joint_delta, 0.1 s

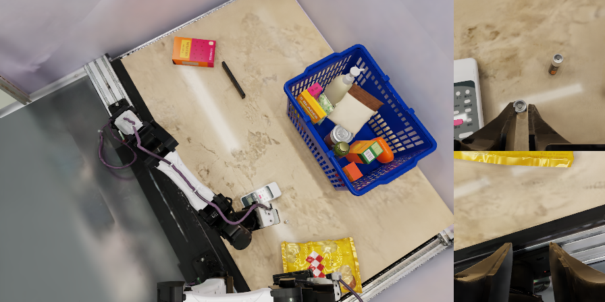R joints -28 66 63 -72 -2 -8, 169 -392 165, 24 -9 -97, -34 -94 1, 33. L joints -76 133 96 -7 -52 -37, 249 -206 61, 86 -25 -44, -27 -96 1, 9. Camera 104 -206 1184, 12 21 -97, 86 -51 -1

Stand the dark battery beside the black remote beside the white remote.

R500500500500500500501 L490527499549463520491
